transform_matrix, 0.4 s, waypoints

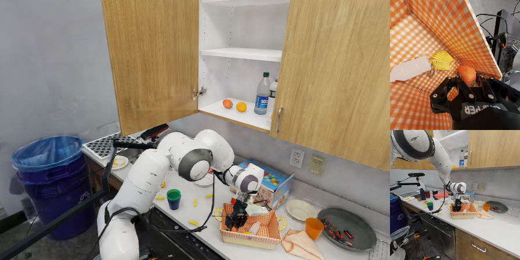R 498 2 43, -46 -10 -88, -89 0 46, 44. Camera -51 -567 938, 47 78 -42, 86 -52 0
matrix: 0.045 -0.888 -0.458 0.498 -0.995 0.000 -0.098 0.002 0.087 0.460 -0.884 0.043; gripper: 0.044

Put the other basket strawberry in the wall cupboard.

matrix: -0.099 -0.927 -0.361 0.499 -0.995 0.096 0.026 0.023 0.010 0.361 -0.932 0.220; gripper: 0.004
